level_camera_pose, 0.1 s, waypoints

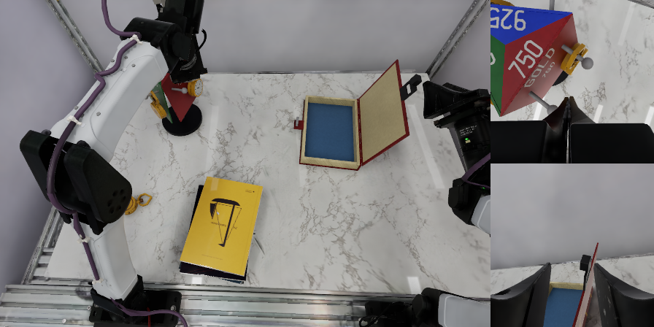R 372 421 402, -8 -27 96, 94 29 16, 47. L -163 479 518, -19 71 68, 97 1 25, 0. Camera 704, -4 87 48, 100 5 0
R593605350492473596594529516047 L459620379481571568597501525000

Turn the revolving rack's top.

R593605350492474596594530516046 L459622380482570569597500525000
